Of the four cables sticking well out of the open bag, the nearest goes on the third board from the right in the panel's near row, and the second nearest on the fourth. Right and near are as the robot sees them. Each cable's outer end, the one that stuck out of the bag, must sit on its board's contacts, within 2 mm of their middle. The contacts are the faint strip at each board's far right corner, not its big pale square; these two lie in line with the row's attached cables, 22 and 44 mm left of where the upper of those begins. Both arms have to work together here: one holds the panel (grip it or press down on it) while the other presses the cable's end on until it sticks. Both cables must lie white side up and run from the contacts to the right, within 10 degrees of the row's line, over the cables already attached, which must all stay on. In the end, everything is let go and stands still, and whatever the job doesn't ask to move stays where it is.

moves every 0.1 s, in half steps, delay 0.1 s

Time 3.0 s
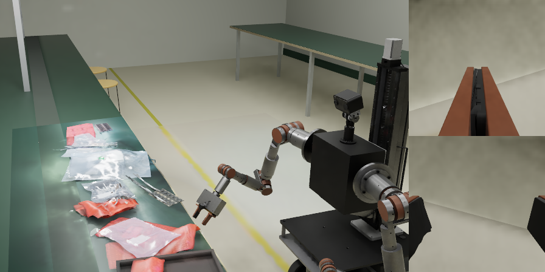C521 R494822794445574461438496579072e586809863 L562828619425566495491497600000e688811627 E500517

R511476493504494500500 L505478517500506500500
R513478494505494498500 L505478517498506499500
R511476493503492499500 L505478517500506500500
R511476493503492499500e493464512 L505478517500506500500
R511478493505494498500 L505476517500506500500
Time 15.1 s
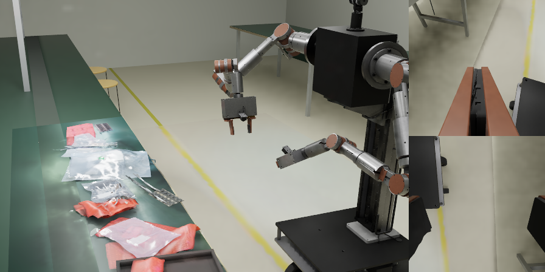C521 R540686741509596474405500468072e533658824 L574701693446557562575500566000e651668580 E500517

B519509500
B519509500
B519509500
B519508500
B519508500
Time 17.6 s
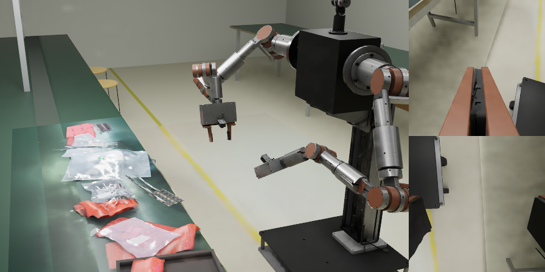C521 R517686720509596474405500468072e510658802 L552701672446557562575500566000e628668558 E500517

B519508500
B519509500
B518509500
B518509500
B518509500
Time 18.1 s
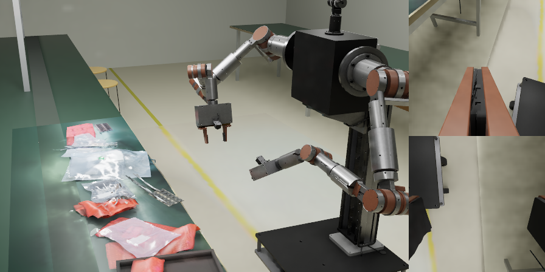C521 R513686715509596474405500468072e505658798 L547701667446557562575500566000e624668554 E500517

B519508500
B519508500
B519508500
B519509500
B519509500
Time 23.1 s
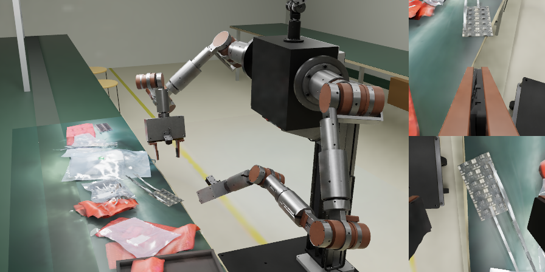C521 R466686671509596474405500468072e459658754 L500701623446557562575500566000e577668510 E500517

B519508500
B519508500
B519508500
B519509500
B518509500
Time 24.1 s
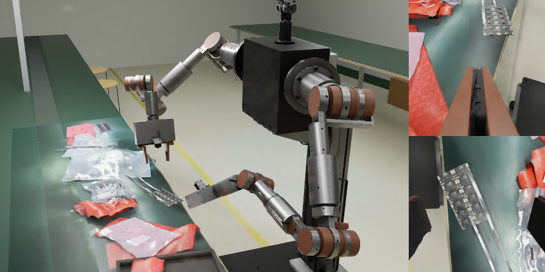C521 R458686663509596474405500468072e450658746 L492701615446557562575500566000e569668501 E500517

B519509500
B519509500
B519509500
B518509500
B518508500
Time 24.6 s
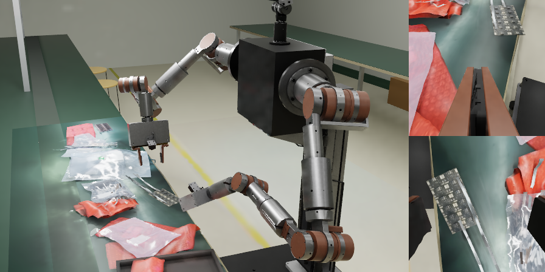C521 R453686658509596474405500468072e445658741 L487701610446557562575500566000e564668497 E500517

B514506500
B509504500
B505503500
hold
hold
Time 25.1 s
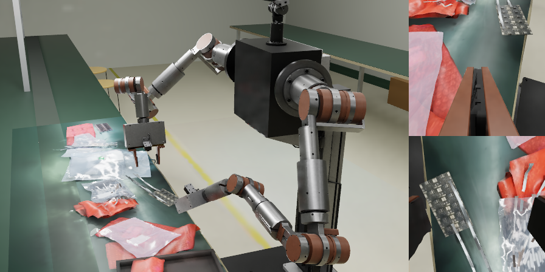C521 R450686656509596474405500468072e443658738 L484701608446557562575500566000e561668494 E500517

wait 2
R496504494e501498496
R482516479e502498488
R466532460e504496478
R455548449503500499500e505494470
R448558449504500499500e505492463
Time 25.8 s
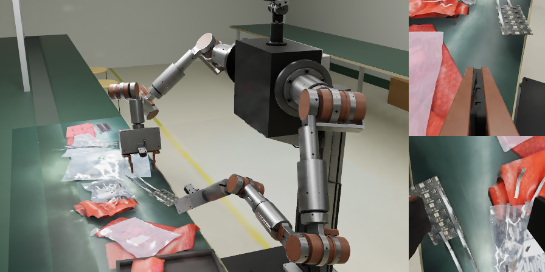C521 R445691650509596475405501468072e443658736 L484701608446557562575500566000e561668494 E500517

R446564455506500502500e507492464
R453564466506498502500e505492468
R464552476506498502500e505494474
R477532487e504494482
R493510495e502498494
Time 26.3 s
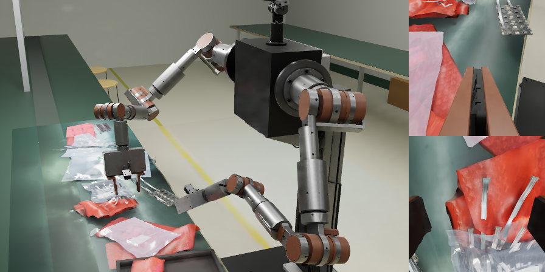C521 R433707641508598480406501467072e445656728 L484701608446557562575500566000e561668494 E500517

hold
hold
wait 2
L494504511e497506509
L485518535501500503500e494528538
L473532569505498504500e495552573
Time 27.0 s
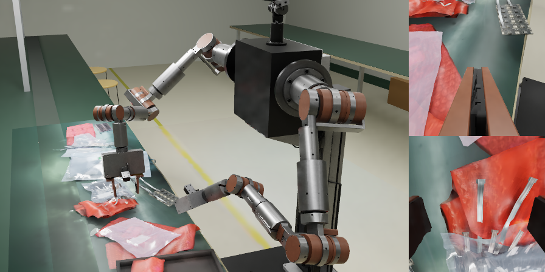C521 R432707640508598480406501467072e445656727 L484702609446556562575500566000e561670498 E500517

L466540600507496505500e493568606
L465538626506498507500e492570631
L467532641506498507500e494562645
L471520643507498505500e495548647
L478510630508498503500e498532633
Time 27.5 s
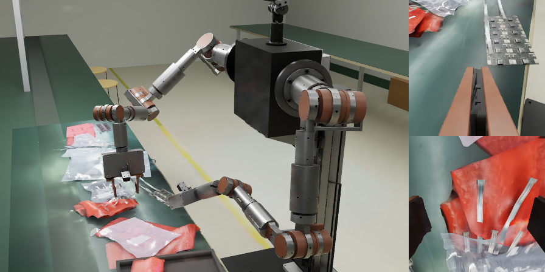C521 R432707640508598480406501467072e445656727 L475712639442551564574502567000e559685526 E500517

L485502605506498502500e499518606
L493498566e499508566
L497496525e499502525
L499498504
hold
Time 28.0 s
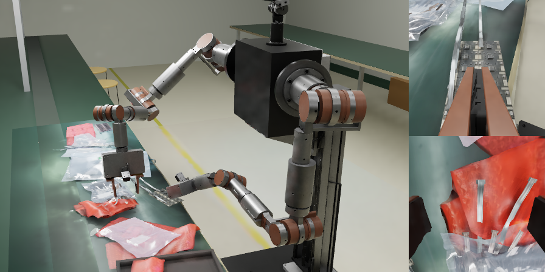C521 R432707640508598480406501467072e445656727 L472712658440547565574500568000e558689546 E500517

hold
hold
R500504500502500501460 L501508498
R499508502502500501460 L499516497
R499508502500500500466 L497518497
R499506502500500500482 L498516495e539510523
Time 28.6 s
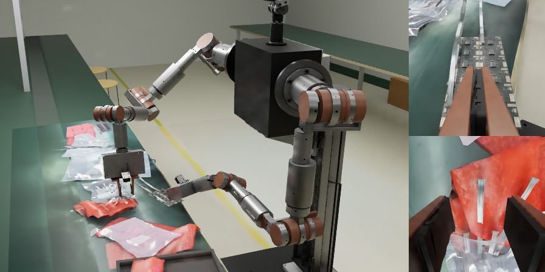C521 R432708640507598480406500467031e445656727 L472714657440548565574500568000e559690547 E500517

R499506502500502500493 L499516496e547512530
R499504502 L501514498
R499502502 L500506500
R500506500 L500504500e523504519
R500510500 L500504500e528504523
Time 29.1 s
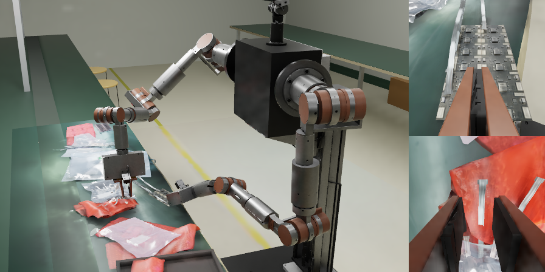C521 R432710640507598480406500467020e445657727 L471718656440548564574501568000e565691550 E500517

R500510500 L502506501
R502508501500502500500 L500504500
R502506501 L500504500
R499506502 Le517502517
R500506500 L500502500e520502520
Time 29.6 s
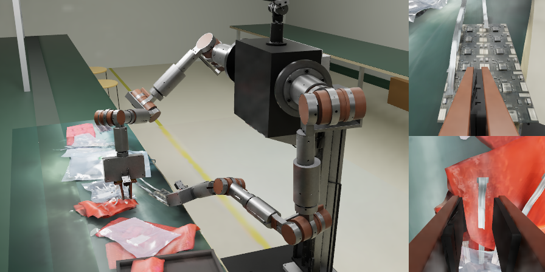C521 R432712640507598480405500468020e446658728 L471719656440548564574501568000e568692553 E500517

R500506500
R500504500 L500502500
R500504500
R500504500
R500504500 L500502500e514500514
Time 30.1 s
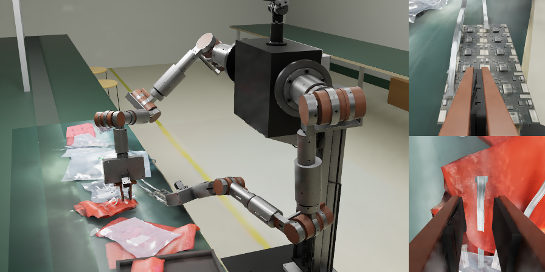C521 R432713640507598480405500469020e446659728 L471719656440547565574501568000e571692555 E500517

R500504500 Le516500514
R502504501 L503502499
R502504501
R500504500 L500502500
R499504502
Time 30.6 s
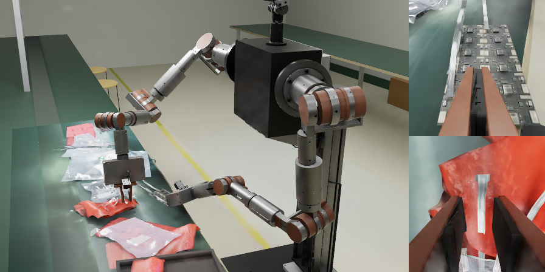C521 R432715640507598480405500469020e447659728 L471719657440547565574501568000e572692557 E500517

R500504500
hold
Le509500510
Le509500510
hold
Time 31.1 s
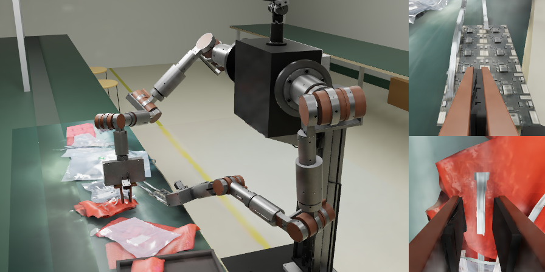C521 R432716641507598480405500469020e447659728 L471719657440547565574501568000e573692558 E500517

hold
hold
R499500502500500500495
R500500500500500500495
R500500500500500500493
R500498500500500500493
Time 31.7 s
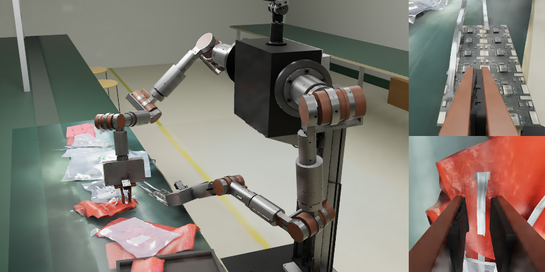C521 R432716641507598480405500469012e447659728 L471719657440547565574501568000e573692558 E500517

R500498500500500500495
R500500500500500500495
R500500500500500500495
R500498500500500500495
R500498500500500500495
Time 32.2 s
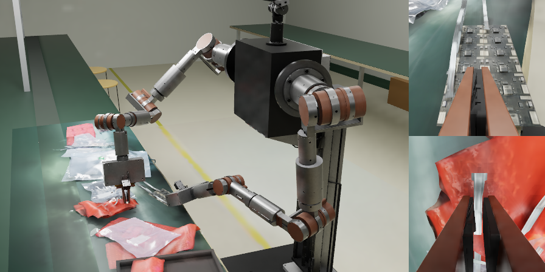C521 R432716641507598480405500469006e447659728 L471719657440547565574501568000e573692558 E500517

R500498500500500500495
R500500500500500500506
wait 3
R501494498
R502490494
R505492485
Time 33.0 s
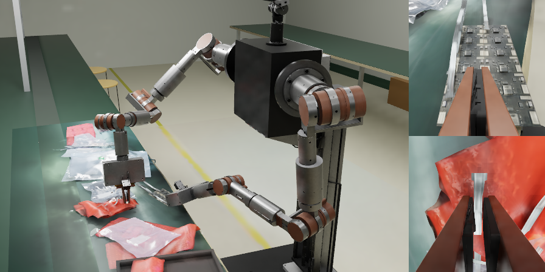C521 R432715640507598480405500468006e447659727 L471719657440547565574501568000e573692559 E500517

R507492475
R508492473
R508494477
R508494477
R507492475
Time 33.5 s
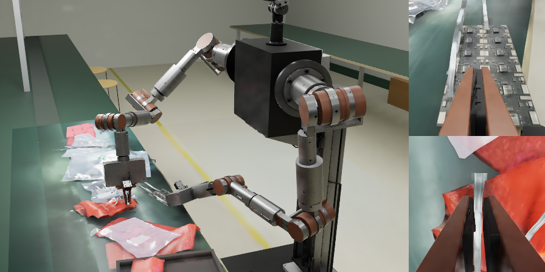C521 R434714635507598480405500468006e448658723 L471719657440547565574501568000e573692559 E500517

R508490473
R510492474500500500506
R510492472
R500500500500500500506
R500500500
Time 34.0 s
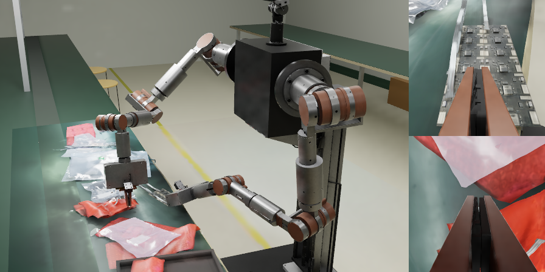C521 R436712628507598479405500468000e449656717 L471719657440547565573501568000e573693559 E500517

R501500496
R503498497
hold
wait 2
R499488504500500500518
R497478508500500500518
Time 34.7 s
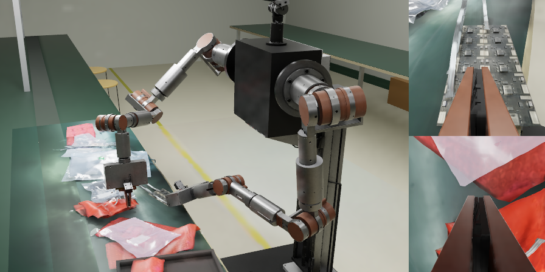C521 R436712629507598480405500468013e449656717 L471719657440547565573501568000e574692559 E500517

R495474509500500500505
R495482509
R495490509
R497494509
R497496509
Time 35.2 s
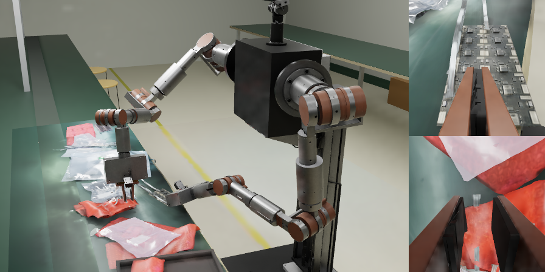C521 R435708631507598480405500468018e448655719 L471719657440547565573501568000e574692559 E500517

R497496508
R497496508
R497496508
R498498506
R498498506
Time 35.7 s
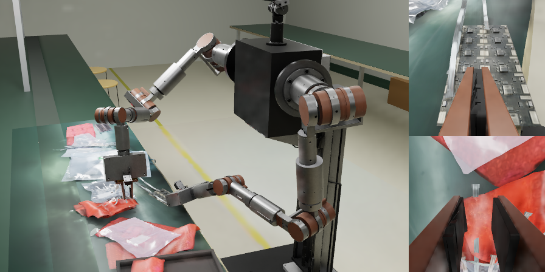C521 R435707633507598480405500468018e447655720 L471719657440547565573501568000e574692559 E500517

R498498506
R499498504
R499498504
R499498504
R499498504
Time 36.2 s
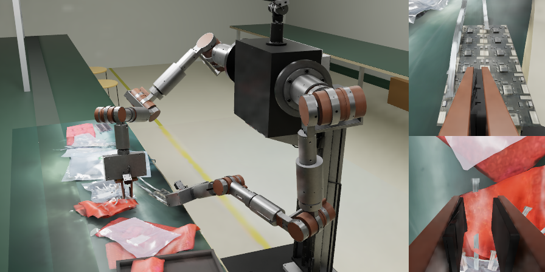C521 R434707634507598480405500468018e446655721 L471719657440547565573501568000e574692559 E500517

R498498506
R498500506
R499500504
R499498504
R498498506
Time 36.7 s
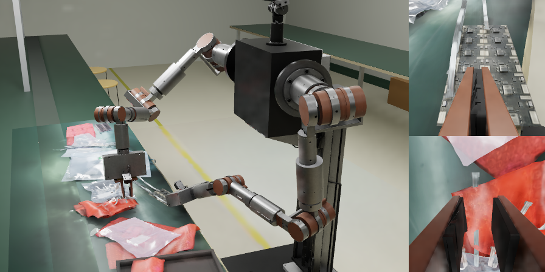C521 R434707635507598480405500468018e446655722 L471719657440547565573501568000e574692559 E500517

R499500504
hold
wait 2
R503504499
R503510497502500501500
R504514495504500501500
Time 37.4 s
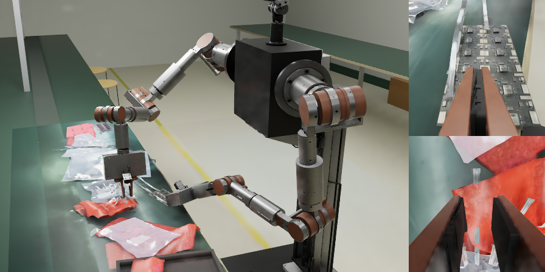C521 R434708636507598481405500468018e446655723 L471719657440547565573501568000e574692559 E500517

R504508495
R503506497
R501508498502498501500
R500510500
R503508499504500501500
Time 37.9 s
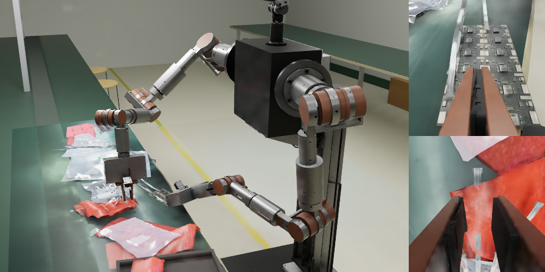C521 R434710635506598483405501468018e447656721 L471719657440547565573501568000e574692559 E500517

R503508499
R501506498
R500506500
R500506500
R500506500
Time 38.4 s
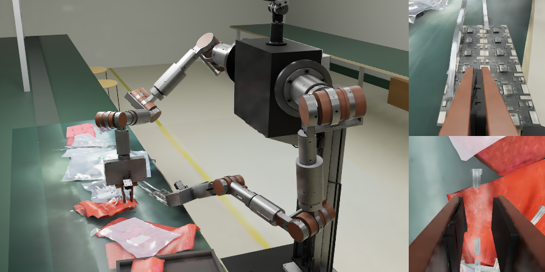C521 R434712635506599484405500468018e447656720 L471719657440547565573501568000e574692559 E500517

R500504500
R500504500
R500504500
R502504501
R502504501
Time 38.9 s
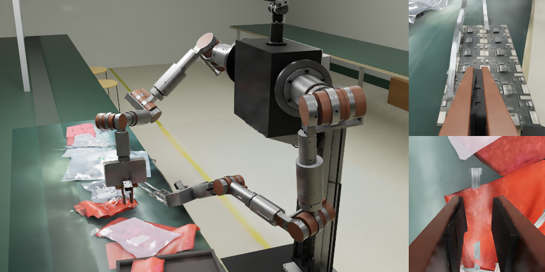C521 R434714635506599484405500468018e448656720 L471719657440547565573501568000e574692559 E500517

hold
R500502500
R500504500
R500504500
R500504500
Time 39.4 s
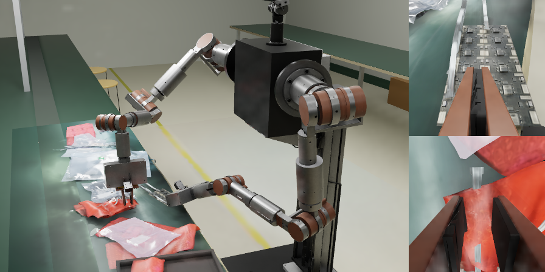C521 R434715635506599484405500468018e448657721 L471719657440547565573501568000e574692559 E500517

R500504500
hold
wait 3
R501500498
R501502496
R501502496
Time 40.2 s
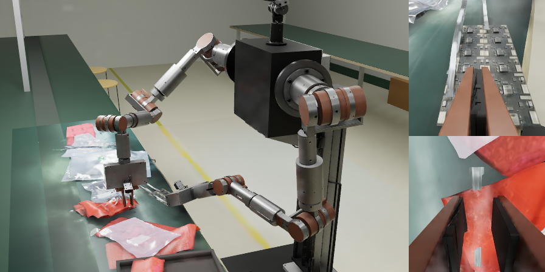C521 R434716635506599484405500468018e448657720 L471719657440547565573501568000e574692559 E500517

R501502496
R501500496
hold
hold
hold
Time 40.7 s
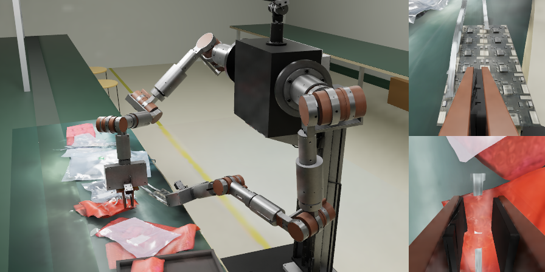C521 R435716634506599484405501468018e449657720 L471719657440547565573501568000e574692559 E500517

hold
R500500500500500500495
R500500500500500500495
R501498498500500500493
R500498500500500500494
R500500500500500500495
R500500500500500500495
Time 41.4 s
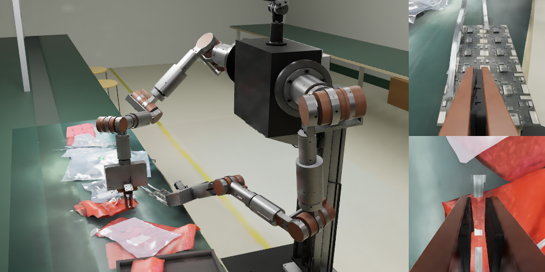C521 R435716634506599484405501468007e449657720 L471719657440547565573501568000e574692559 E500517

R500498500500500500495
R500498500500500500495
R500500500500500500495
R500500500500500500506
hold
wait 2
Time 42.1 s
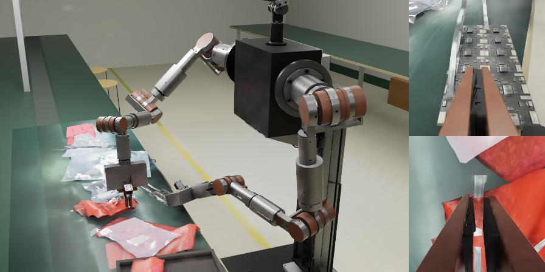C521 R435716634506599484405500468006e449657720 L471719657440547565573501568000e574692559 E500517

R501496498
R502492494
R505492485
R507494475
R507494481
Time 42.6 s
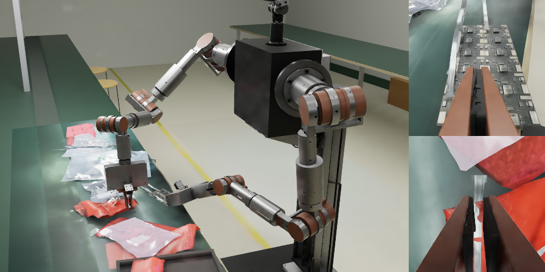C521 R436715631506599484405501468006e449656717 L471719657440547565573501568000e574692559 E500517

R507494481
R508494477
R510492474
R510490474
R506494483
